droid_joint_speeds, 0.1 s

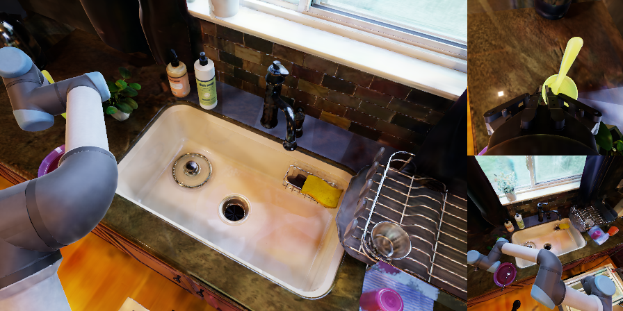R joints -128 -32 48 -131 -86 -22, 829 -450 78, 38 -20 -90, -28 -96 9, 7. Camera -18 -148 805, 27 -47 -84, -88 -48 -1

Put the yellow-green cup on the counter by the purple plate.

[0.00, 0.00, 0.00, 0.00, 0.00, 0.00, 0.97]
